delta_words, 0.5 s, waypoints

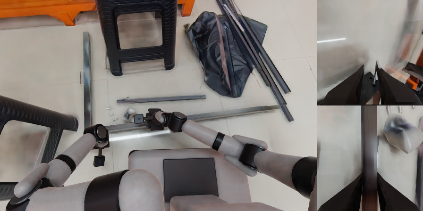R -13 891 184, -44 90 -6, -14 0 99, 28. L -282 894 83, -60 80 -10, -79 -60 -10, 28. Camera 929, 4 95 30, 100 -5 0

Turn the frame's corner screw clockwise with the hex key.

R left 2 up 1 near 5 tipaway 0 close 28 L left 4 up 4 away 2 tipaway 5 ccw 1 tipright 33 open 1
